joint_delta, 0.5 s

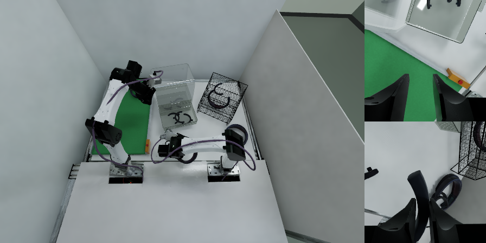R joints 81 98 75 -77 47 31, 136 -78 165, 71 -20 -68, 55 -43 71, 14. L joints -10 102 115 -81 24 34, 335 160 281, 22 -48 -85, -82 -56 11, 29. Camera -164 1 964, 47 -4 -88, -2 -100 4

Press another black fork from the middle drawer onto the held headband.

R500518501504550512486 L297550525530434693499
